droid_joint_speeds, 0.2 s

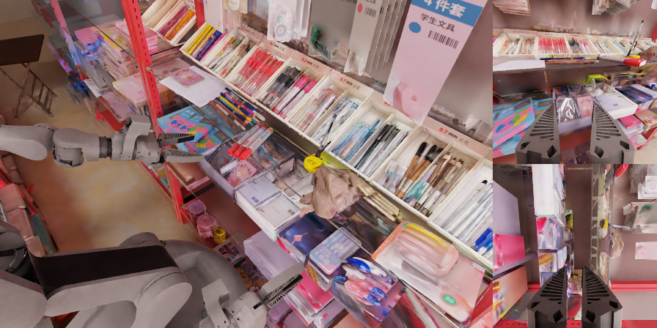R joints -109 -12 6 -89 -77 5 -38, 425 -343 125, 100 -3 0, 0 0 100, 37. L joints 106 39 18 -127 -24 7 20, 457 127 167, 91 -25 -34, -27 -96 0, 88. Camera 110 -563 840, 44 56 -70, 78 -63 -1

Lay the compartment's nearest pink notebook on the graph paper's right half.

[0.00, 0.00, 0.00, 0.00, 0.00, 0.00, 0.00, 0.69, -0.29, -0.25, 0.28, 0.38, 0.21, -0.16, 0.03, 0.26]
